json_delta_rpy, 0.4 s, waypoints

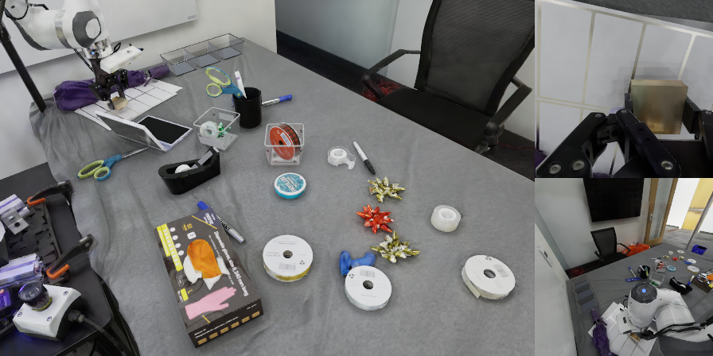R 435 444 35, -2 0 -100, -90 -43 2, 50. Camera 265 -721 615, 40 62 -67, 81 -58 -6

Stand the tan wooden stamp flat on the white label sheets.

{"arm": {"position": {"x": 3.6, "y": 8.2, "z": -15.5}, "rotation": {"roll": 0.1, "pitch": -1.0, "yaw": -0.9}, "grip": 0.12}}
